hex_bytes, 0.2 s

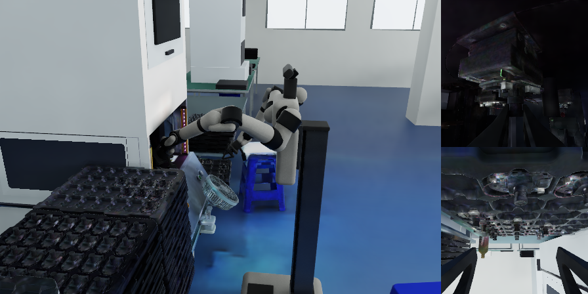R 23 892 2283, -73 68 6, -8 0 -100, 77. L -320 713 1719, -56 71 43, -62 -1 -79, 13. Camera 782, 0 34 94, 100 0 0

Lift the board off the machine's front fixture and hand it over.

7D07FF7CE7FF7FA7F92178007FD7FB7C77FE7D0FFF
